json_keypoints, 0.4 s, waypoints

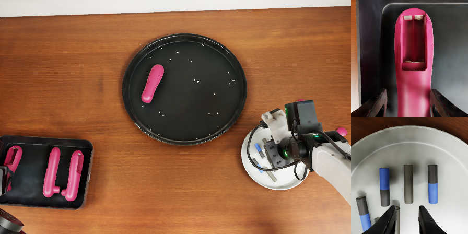R 287 -196 45, 26 13 -96, 42 -91 0, 22. L 224 518 42, 37 -3 -93, -7 -100 1, 42. Camera 29 37 925, 37 3 -93, 0 -100 -3
{"right": {"points": [256.1, -211.4, 159.5, 278.4, -177.4, 44.7, 296.0, -215.1, 44.5]}, "left": {"points": [179.7, 522.3, 153.5, 222.0, 487.4, 42.4, 226.4, 549.4, 42.0]}}

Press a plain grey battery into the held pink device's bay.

{"right": {"points": [262.6, -207.9, 161.0, 286.8, -174.4, 46.3, 304.9, -213.0, 46.7]}, "left": {"points": [178.8, 518.2, 147.1, 218.1, 494.5, 34.5, 220.4, 533.2, 33.9]}}
